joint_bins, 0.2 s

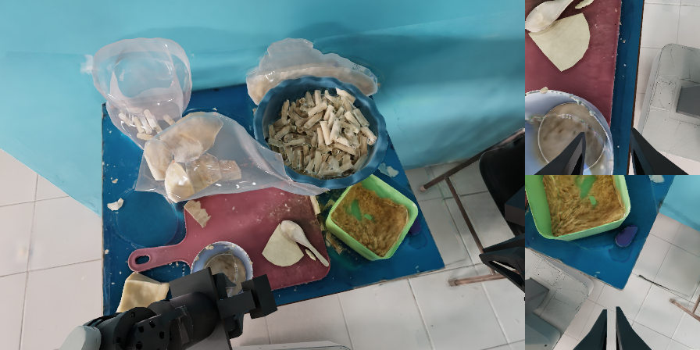R joints -40 -84 84 131 -80 -35 -25, 344 -268 143, 33 22 -92, 55 -83 0, 7. L joints -25 21 -15 -124 -46 32 68, 308 94 68, 21 -45 -87, -96 -27 -9, 35. Camera 287 66 581, 40 -4 -91, -4 -100 3

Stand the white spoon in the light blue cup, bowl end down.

130 131 130 129 133 137 126 76 127 130 131 123 128 130 132 103
